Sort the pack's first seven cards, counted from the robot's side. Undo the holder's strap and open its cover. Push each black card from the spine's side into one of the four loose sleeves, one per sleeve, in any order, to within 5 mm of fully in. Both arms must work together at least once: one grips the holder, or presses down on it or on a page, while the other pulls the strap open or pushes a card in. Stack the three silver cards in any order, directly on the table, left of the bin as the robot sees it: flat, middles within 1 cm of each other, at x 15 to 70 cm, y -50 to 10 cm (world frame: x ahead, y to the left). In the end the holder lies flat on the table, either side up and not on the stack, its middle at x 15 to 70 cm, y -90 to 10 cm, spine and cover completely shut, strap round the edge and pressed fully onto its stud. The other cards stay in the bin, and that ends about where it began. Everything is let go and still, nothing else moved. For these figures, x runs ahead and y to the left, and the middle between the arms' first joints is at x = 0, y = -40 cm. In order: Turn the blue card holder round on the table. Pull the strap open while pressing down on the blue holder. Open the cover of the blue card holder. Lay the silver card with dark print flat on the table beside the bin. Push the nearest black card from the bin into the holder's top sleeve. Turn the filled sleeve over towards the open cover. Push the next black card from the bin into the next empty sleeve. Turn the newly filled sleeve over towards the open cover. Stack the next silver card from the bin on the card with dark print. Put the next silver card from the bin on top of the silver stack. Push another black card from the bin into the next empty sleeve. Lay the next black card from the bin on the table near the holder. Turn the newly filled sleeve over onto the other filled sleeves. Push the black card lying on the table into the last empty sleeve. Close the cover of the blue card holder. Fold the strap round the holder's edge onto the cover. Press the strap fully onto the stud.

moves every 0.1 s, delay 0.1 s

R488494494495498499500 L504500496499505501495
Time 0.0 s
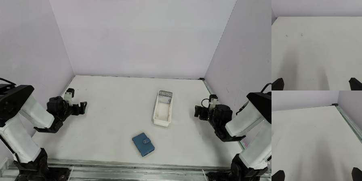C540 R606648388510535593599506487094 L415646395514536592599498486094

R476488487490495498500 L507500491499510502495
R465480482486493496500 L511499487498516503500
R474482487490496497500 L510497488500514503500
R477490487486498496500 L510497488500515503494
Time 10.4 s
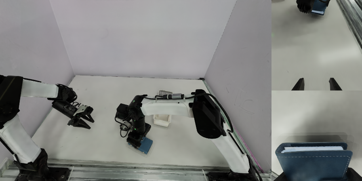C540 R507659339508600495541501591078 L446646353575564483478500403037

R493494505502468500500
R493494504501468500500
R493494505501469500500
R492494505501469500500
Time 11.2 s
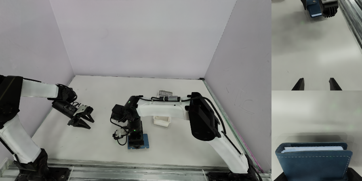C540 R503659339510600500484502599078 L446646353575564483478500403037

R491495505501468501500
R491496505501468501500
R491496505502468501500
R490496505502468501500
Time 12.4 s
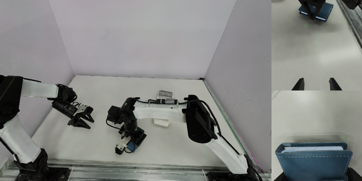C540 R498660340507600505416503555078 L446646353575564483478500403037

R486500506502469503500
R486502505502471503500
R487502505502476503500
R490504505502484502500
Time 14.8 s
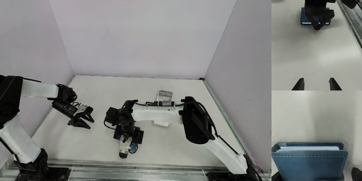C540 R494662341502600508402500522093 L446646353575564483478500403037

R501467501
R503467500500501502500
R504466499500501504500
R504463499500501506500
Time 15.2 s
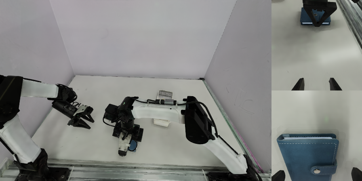C540 R493659341501600508402500522093 L446646353575564483478500403037

R504456500501501509500
R501452501501501512500
R499453501501501513500
R497461501500502517500
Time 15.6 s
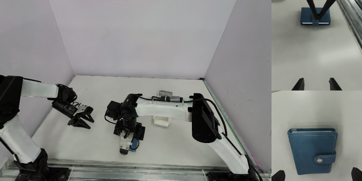C540 R494650340495599510403493521093 L446646353575564483478500403037

R498469502500502520500
R498475502500502521494 L515501496500500501500
R493474506500502523494 L529502493500501503500
R487472507501502523495 L537503491501500503500
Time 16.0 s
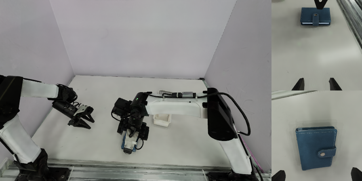C540 R497648339484598509404483522088 L448646351574564482476500403037

R486474507501502523500 L541503493501499504500
R488474506501502523500 L540505497501496505500
R489474505501502522500 L538506500501495505500
R492479505502502521470 L541506500502495505500
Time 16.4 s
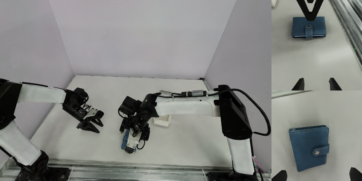C540 R497648339470595510408469522087 L462646346571566478472498404037

R494483505502501521470 L541505502503494505500
R496488504503501520481 L540504503503494505500
R497492504503501520473 L539505504504494505500
R495490505504501521474 L536505506504493505500
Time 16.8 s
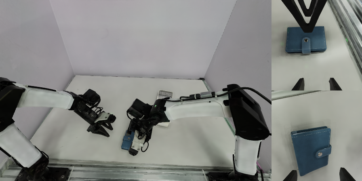C540 R500652338459590511412457522042 L475647341568570478472497404037

R493487505504501521482 L533506508504493504500
R493486506504501522474 L528507511504494504500
R492485507504501522475 L524506514505494504500
R492485507504501521485 L521504515505495503500
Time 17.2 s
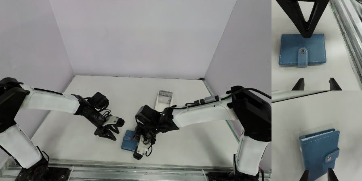C540 R503657337449585514418447521006 L481650339564574479474496403037

R489481508504501518500 L517502514505496502500
R486480508503501516494 L515502513505497501500
R485479508503501515493 L514502513505497501500
R487483507502501514500 L515502512505498501500
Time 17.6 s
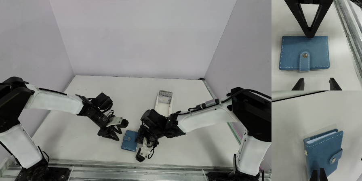C540 R503658337443581516422441519000 L483651340563575481476495403037

R490486507502501512500 L516502512505498501500
R490488507501501512500 L516502512505498501500
R490487507501501510500 L515501512505498500500
R491487506500501509500 L513500512505498500500
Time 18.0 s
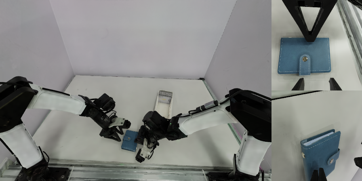C540 R502658338438576517426436518000 L485652339561577481476495403037

R492487506500501507500 L511499512505498499500
R493489505499501506500 L510499512505498499500
R494490505499501505500 L509499512505498498500
R495490504499501505500 L509499511505499498500
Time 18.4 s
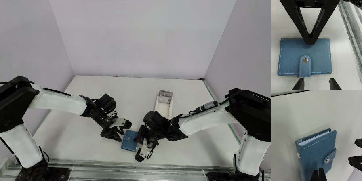C540 R501657338436575518427434518000 L486652340561577482476497403037

R496491504499501504500 L508499510504499499500
R497492502499501503500 L506498507
R497494501 L504498504
R498494501
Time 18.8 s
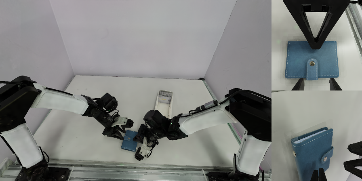C540 R501657339435574517429432518000 L488652342562577485477500403037

R498495501
R498495501
R498495501
R498495501
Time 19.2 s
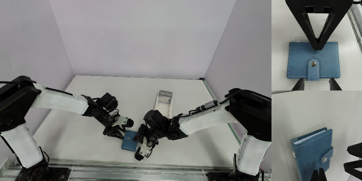C540 R501656339434574517429432519000 L488652342562577486477500403037

R498495501
R498497501
R499498501
hold
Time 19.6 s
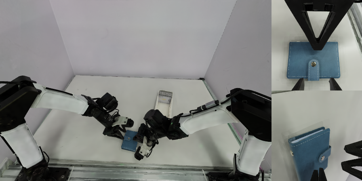C540 R500655339434573517430431519000 L488652342562577485477499403037

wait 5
R500505503 L506506499
R502509504 L512511499
R503513504 L516514500
R503516504500501500500 L518513503
R504518502 L515507506502498498500
R505521499 L512505507503498497500
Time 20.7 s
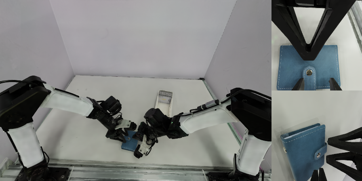C540 R499653341431570520433429519000 L492657341560578483476497403037

R508525498498500496500 L509505507503498497500
R509526497498500495500 L507508506503499498500
R509526496498500495500 L505508504
R508525496498500496500 L503508503
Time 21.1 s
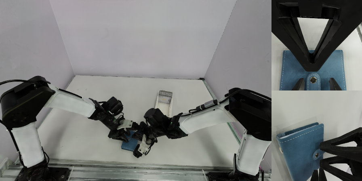C540 R499655342432571520432429519000 L494658342562577484477498403037

R508525496498500496500 L502508502
R507525496498500497500 L502509502
R507526496499499497500 L501510501
R507524496499499497500 L500509501
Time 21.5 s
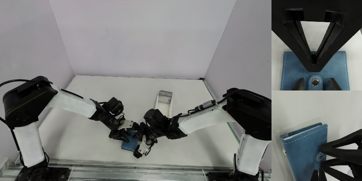C540 R499657342432571519432430519000 L494659342562577484477499403037

R507522496499499497500 L500507500
R507520496499500497500 L499506500
R507520496499499497500 L499506499
R507520496499500497500 L498506499
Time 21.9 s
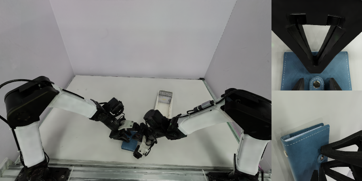C540 R499657342432570520432429519000 L495659342562577485477499403037

R508519495498500496500 L498506499
R507515496498500496500 L497506500
R504507497 L497505500
R505507497 L497504499
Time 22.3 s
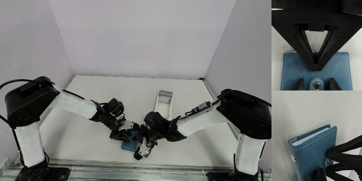C540 R500660341432571519432430519000 L495660342563576485477501403036

R505507497 L497504499
R505507497 L497504499
R505506497 L497503499
R505506497 L497503499
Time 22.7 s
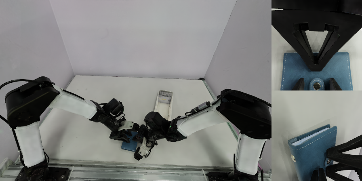C540 R500660341432571519432430519000 L495660342563576486477501403036

R504506498 L497503499
R504506498 L497503499
R504506498 L497503499
R504506498 L497503499
R504506498 L497503499
R504506498 L497503499
R504505498 L497503499
R503504498 L497503499
R503504498 L497503499
R503504498 L497503499
R503504499 L497503499
R503504499 L497503499
R503504499 L497503499499499501472
R503504499 L497503499499500501472
R503504499 L497503499499500502482
R503503499 L497503500499500502491
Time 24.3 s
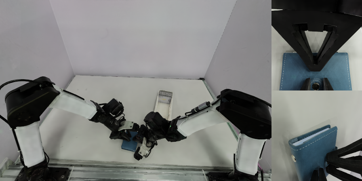C540 R500660341433571519431430519000 L495660342563576485477501403019

R503504498 L497503500499500502491
R503503498 L497503500499500502491
R503504498 L498503499
R503503498 L498503499
R503503499 L498499499498500494490
R503504499 L497495499496500486490
R503504499 L497493498494500479490
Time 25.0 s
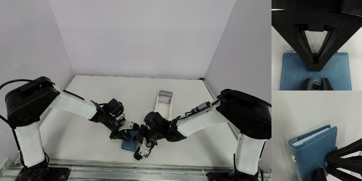C540 R500660341433571519431430519000 L495660342566574485477500403019

R502503498 L497492498493500474490
R502503498 L497492499493500473490
R502503498 L497492499493501472490
R503503499 L498492499493501472490
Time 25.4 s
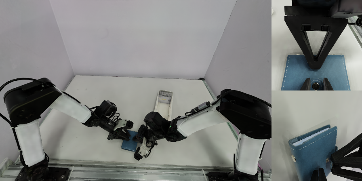C540 R500660341433571519431430519000 L494657342584550481477500403019

R503503499 L498492498493501472490
R503503499 L498492498493501473490
R502503498 L498492498494501473490
R502503498 L496493500496500480490
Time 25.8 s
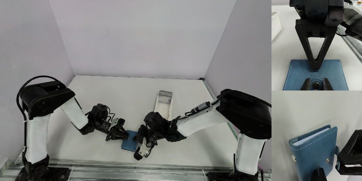C540 R500660341433571519431430519000 L492655343595523477477500403019

R502503499 L495494500498500487490
R503503499 L493494501499499493509
R503503499 L489494501499499496500
R503503498 L486495501
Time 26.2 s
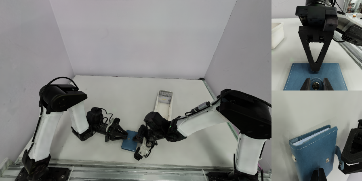C540 R500660341433571519431430519000 L491655343596516478477500403020

R502503498 L483495503
R502504498 L481496504500500500500
R503504499 L479498504500500503500
R503504499 L478501505501500509500
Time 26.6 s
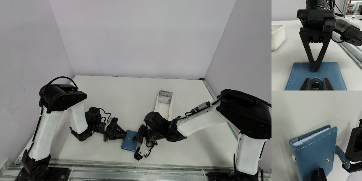C540 R500660341432571519432430519000 L489654344596514477477502403020

R503504499 L477503505501500513500
R503504498 L477507504502499518500
R503504499 L478512502501499520500
R503504499 L482513501501499518500
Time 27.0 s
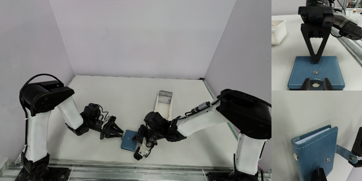C540 R500660341432571519432429519000 L485653345594526478477502403020

R504504499 L484515501502499522500
R503504498 L483517500502499525500
R503504498 L484516500501498523500
R503504498 L484518500502497525514
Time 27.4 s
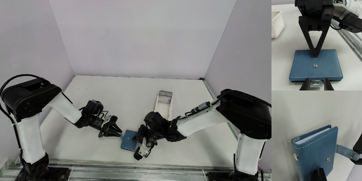C540 R500660341432571519432429519000 L483654345588542478475502403021

R504504499 L483520501503497527506
R504504499 L487514500504498524521
R504504499 L497497504507501516513
R503504498 L502488505508502507512
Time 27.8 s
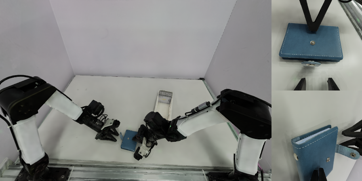C540 R500660341432571519432429519000 L478662344576562480479494402043

R503504498 L504485505507502502500
R503504498 L505485506506501498500
R504504499 L507482507506502496500
R504504499 L509481507506502495500
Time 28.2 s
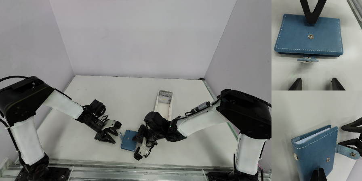C540 R500660341432571519432429519000 L477663344572567481480494402043

R504504499 L509481507506502495500
R504504499 L509482507505502495500
R503504499 L507487505504502496500
R503504498 L504494502501501497500
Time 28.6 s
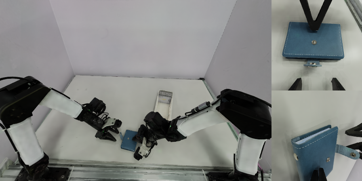C540 R500660341432571519432429519000 L478659346574566483478500402043

R503504498 L501499498
R504504499 L500500498
R504504499 L500500498
R504504499 L500500498
R503504498 L500500498
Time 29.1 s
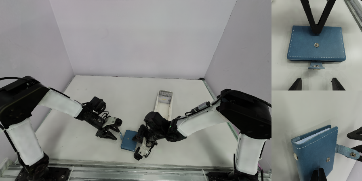C540 R500660341432571519432429519000 L479658346574565483478500402043

R503504498
R503504498
R504504499
R504504499 L499502499
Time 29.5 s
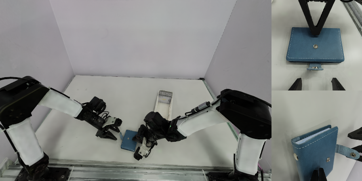C540 R500660341432571519432429519000 L479658346575564482477499403043

R504504499 L500502499
R503504499 L500502499
R503504498 L499502499
R503504498 L499502499
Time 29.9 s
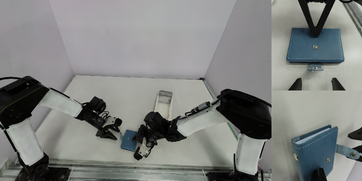C540 R500660341432571519432429519000 L479658346575564483477500403043

R503504498 L499502499
R504504499 L499502499
R504504499
R504504499
R503504498 L502498500498500494500
R503504499 L504496500497501487500
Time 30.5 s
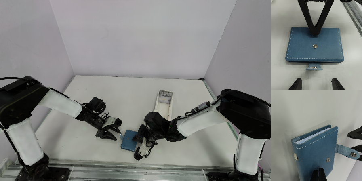C540 R500660341432571519432429519000 L479658345576563482477500403043

R503504499 L506493500495501480500
R504504499 L507491502494501476500
R503504498 L509486504494501473500
R503504498 L511482505495502472500
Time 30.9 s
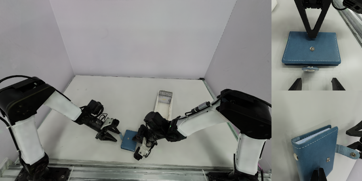C540 R500660341432571519432429519000 L480659344586546478477497403043

R503504498 L512481504497502474493
R504504499 L512482504498501477493
R504504499 L513483504499501479492
R504504499 L513484505500500481500
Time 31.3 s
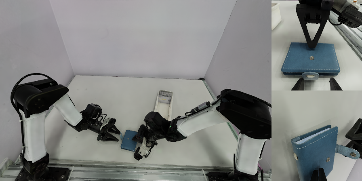C540 R500660341432571519432429519000 L482658344592529476476496403036

R503504499 L510485505501500486481
R503504498 L507485504502500490482
R503504498 L505485505503500493488
R503504499 L503489502502501495500
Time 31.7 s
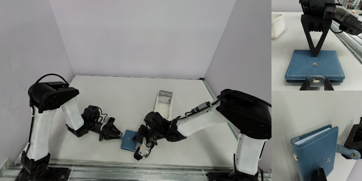C540 R500660341432571519432429519000 L483657345595520477477497403020

R504504500 L503489502502501496500
R504504500 L503489503502502496500
R503504499 L503490502502502497507
R503505499 L503491502502502497500
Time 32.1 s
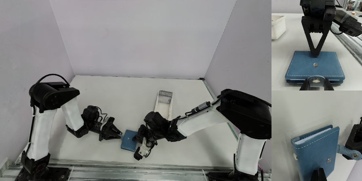C540 R500660341432571519432430519000 L484656345595519477477497403020

R503505499 L503492502503501497500
R503505499 L503493502503501498500
R503505499 L503494502503501498500
R503505500 L502496502
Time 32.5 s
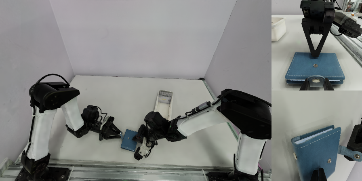C540 R500660341432571519432430519000 L484655345595518477477497403020

R503505500 L502496502
R503505500 L502496502
R503505499 L502497502
R502505499 L501498502
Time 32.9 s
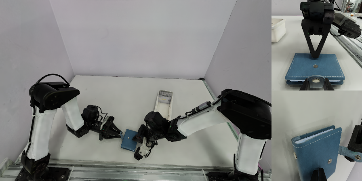C540 R500660341432571519432430519000 L484655345595518476476498403020

R503506499 L501498501
R503506499
R503506500
R503506499
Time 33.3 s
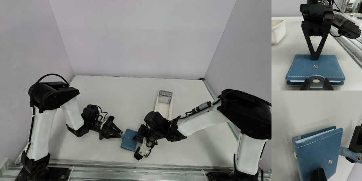C540 R500660341432571519432430519000 L484654345595517476476499403020

R503506499
R502506499 L500502501
R503506500 L500502501
R503506500 L498503501
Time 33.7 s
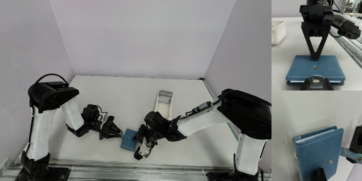C540 R500660341432571519432430519000 L484654345595517476475499403020

R503506500 L496505502
R503506499 L492507503500499506500
R503506499 L488509504501499511500
R503506499 L486512503503499517500
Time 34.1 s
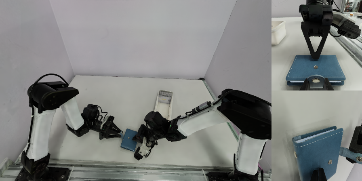C540 R500659341432571519432429519000 L484653345595519475474501403020

R503506499 L483516503503499522500
R504508498 L482525502503497526500
R505508498 L480532502503496530500
R504507498 L480536501503496531500
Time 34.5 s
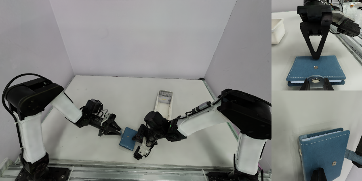C540 R500660341432571519432429519000 L483652346591534475472503404020

R504506499 L480536501503496531500
R503505499 L481533500502496527514
R504505499 L481531500501496523506
R503505499 L481525499500496521521
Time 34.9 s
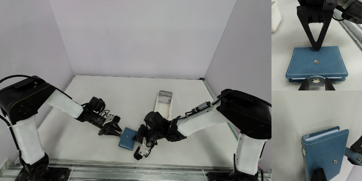C540 R500660341432571519432429519000 L483654348584551480473507404030

R503505499 L482522496497496521514
R503505499 L483517495496496518512
R503505499 L484514493494497515500
R503505499 L483517492493497513500
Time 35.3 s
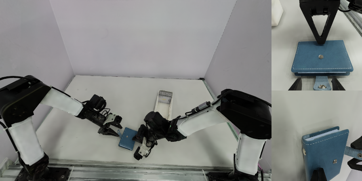C540 R500660341432571519432429519000 L482654349579558483473508404043

R503505499 L484520491492497511500
R503505499 L485520492492497510500
R503505499 L485519492492497510500
R503505498 L485519492493497510500
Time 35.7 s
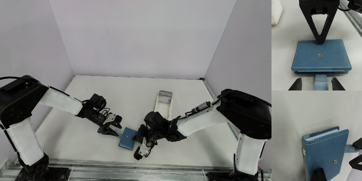C540 R500660341432571519432429519000 L481654349579559483473507404043

R503505498 L486519492493497509500
R503505499 L488517493493497508500
R503505499 L490515493494498507500
R504505499 L492512493495499505500
